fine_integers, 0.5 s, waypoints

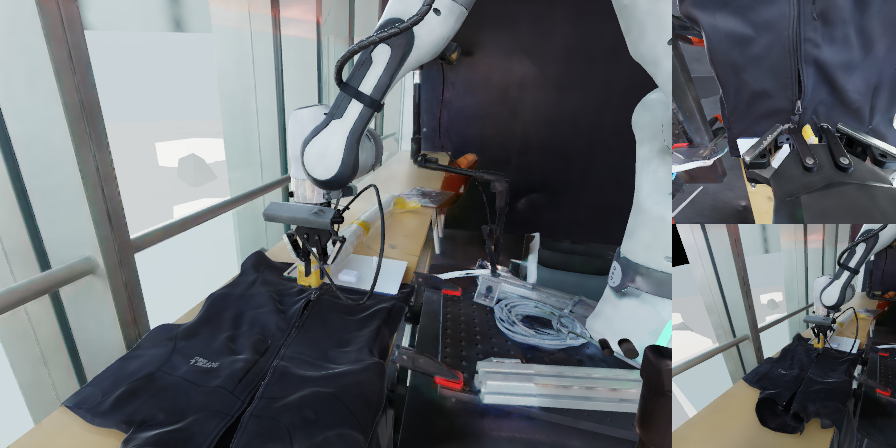R 568 -21 95, 0 0 -100, 100 3 0, 31. Camera 280 584 448, 35 -87 -34, -93 -37 0
56804,-2084,9485,21814,22575,-61,3063

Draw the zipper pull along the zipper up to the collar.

56578,-1695,5312,21840,22561,-71,3059
